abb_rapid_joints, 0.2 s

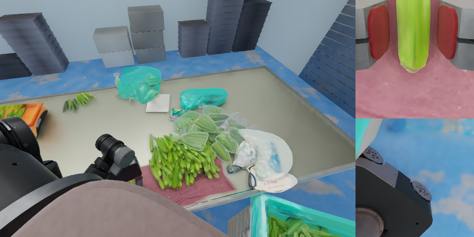R joints -108 88 -69 134 10 -117 -144, 143 -562 66, 0 0 -100, -79 -61 0, 106. L joints -65 -110 111 -128 24 110 -56, 172 378 13, -3 -4 -100, 77 -64 0, 41. Torso joints 206. Base. Head 30 48. Camera 66 41 862, 57 34 -75, 51 -86 -1
T_ROB_R: MoveAbsJ [-107.9,87.7,-68.7,133.8,9.9,-117.3,-144.3], vmax, fine, tool0;
T_ROB_R: g_MoveTo 106.0;
T_ROB_L: MoveAbsJ [-65.4,-109.6,110.8,-128.0,24.4,109.5,-56.5], vmax, fine, tool0;
T_ROB_L: g_MoveTo 40.7;
Set_torso [205.9];
Set_base [0.0,0.0,0.0];
Set_head [30.1,48.1];

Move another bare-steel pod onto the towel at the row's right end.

T_ROB_R: g_MoveTo 105.8;
T_ROB_L: MoveAbsJ [-65.7,-109.5,110.7,-129.2,23.8,111.8,-56.2], vmax, fine, tool0;
T_ROB_L: g_MoveTo 36.7;
Set_base [-0.2,-0.1,0.0];
